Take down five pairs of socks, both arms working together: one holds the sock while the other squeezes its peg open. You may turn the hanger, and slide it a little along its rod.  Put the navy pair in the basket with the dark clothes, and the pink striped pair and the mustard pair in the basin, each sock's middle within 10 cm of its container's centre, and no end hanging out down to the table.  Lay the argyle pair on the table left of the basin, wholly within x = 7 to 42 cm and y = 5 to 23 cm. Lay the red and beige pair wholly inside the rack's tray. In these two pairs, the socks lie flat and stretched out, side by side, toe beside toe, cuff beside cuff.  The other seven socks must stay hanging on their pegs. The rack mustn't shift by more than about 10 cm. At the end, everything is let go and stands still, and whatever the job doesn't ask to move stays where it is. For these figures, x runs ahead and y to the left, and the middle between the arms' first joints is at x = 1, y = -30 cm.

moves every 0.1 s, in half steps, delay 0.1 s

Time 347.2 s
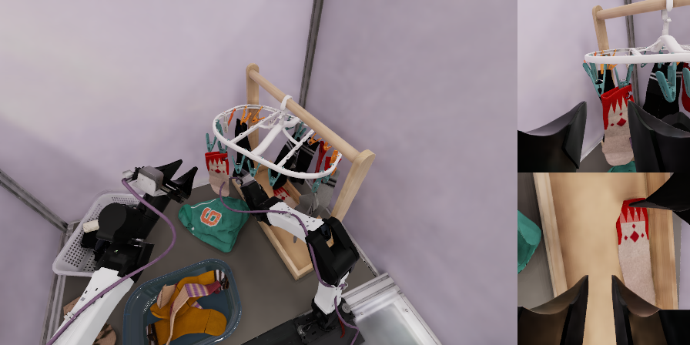C547 R508696392499562579583457535022 L456606358546462580589516457042

R471446455523504523506 L507516509
R469434450528500531500 L504510506
R470426453534498538500
R481430453537496541500
R480426459538494544500
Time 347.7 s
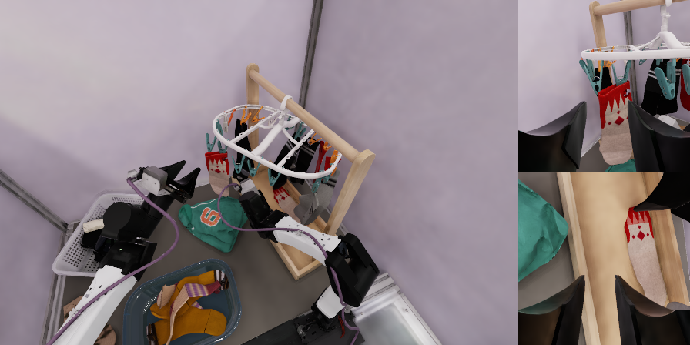C547 R503686379487548587589466532029 L458608359546463580588516456042

R478424465539492547500
R475422466538490548500
R476422464538488548500
R475420461538488550500
R473416465540486549500
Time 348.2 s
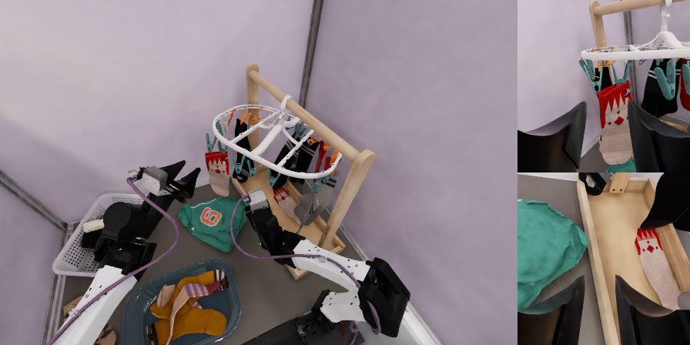C547 R502676369472524593593483533029 L458608359546463580588516456042

R470414468541486547500
R461404484543484542509
R453396498547484539509
R446388510549482533515
R439390516551480528509
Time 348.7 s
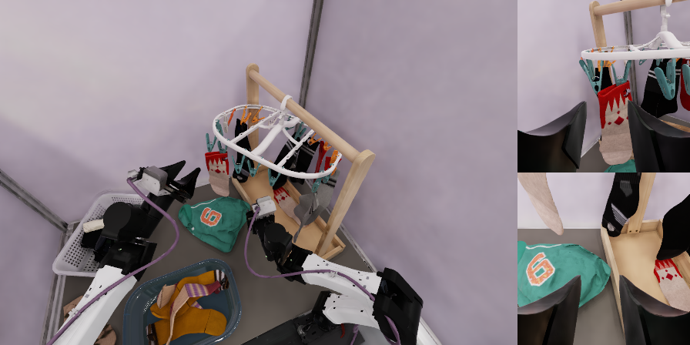C547 R497662365463494593593499537039 L458608359546463580588516456042

R445414512542480518506
R446412510543480516509
R451406508543482516509
R450402510542482518507
R458414506534484512500
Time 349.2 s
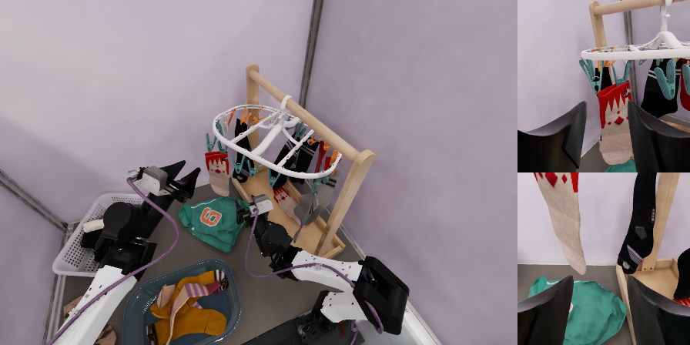C547 R489653367457475587589500545053 L458608359546463580588516456042

R465414505533486514508
R472422506530488510508
R470430509528490510506
R472440510526490506500
R475444509526492506500
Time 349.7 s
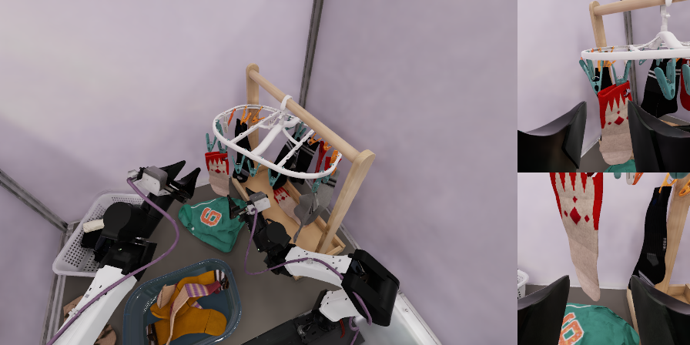C547 R485646367455463581587501549061 L458608359546463580588516456042

R477446508524492506500
R477448508522492505500
R479450509523494503500
R482452508521494502500
R484462508519496501500
